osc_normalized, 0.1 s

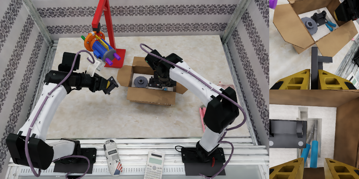R 313 -134 160, 30 -16 -94, -13 -98 12, 24. L 265 137 246, 27 -74 -62, -64 -62 45, 7. Camera -169 3 956, 49 2 -87, 0 -100 -2

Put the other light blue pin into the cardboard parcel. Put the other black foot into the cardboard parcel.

[-0.016, -0.034, 0.049, 0.005, -0.024, 0.016, 0.51, 0.000, 0.000, 0.000, 0.000, 0.000, 0.000, 0.93]
